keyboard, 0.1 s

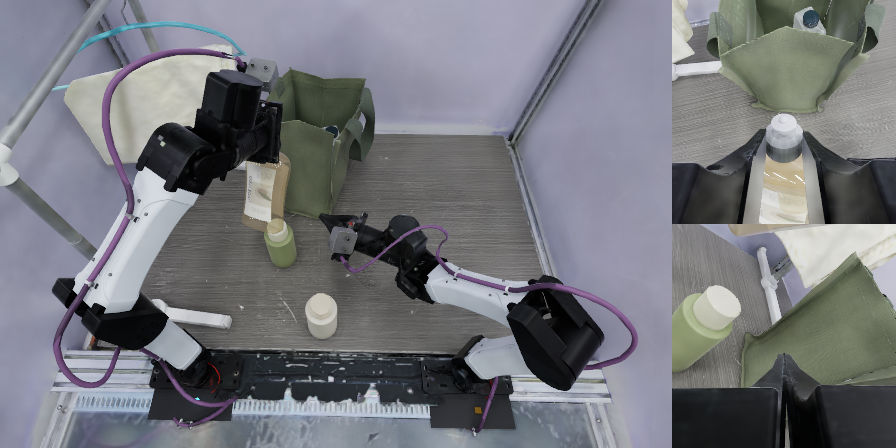R -23 682 428, -92 -1 40, 28 -72 63, 0. L -123 515 494, 19 51 84, 97 1 -23, 30. Camera 909, 0 86 52, 100 0 0

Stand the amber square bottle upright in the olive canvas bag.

L> x30
